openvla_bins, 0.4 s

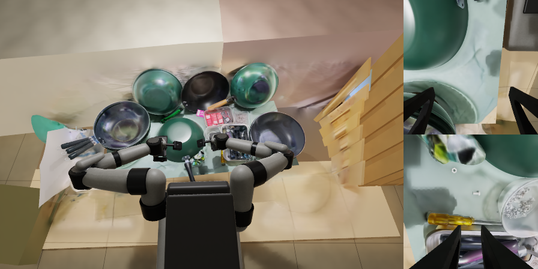R 80 70 1327, -4 37 93, -16 -92 36, 23. L -211 97 1206, -3 43 90, 4 90 -43, 89. Camera 1313, 1 -46 -89

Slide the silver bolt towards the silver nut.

124 135 153 127 127 127 66 128 128 128 128 128 128 253
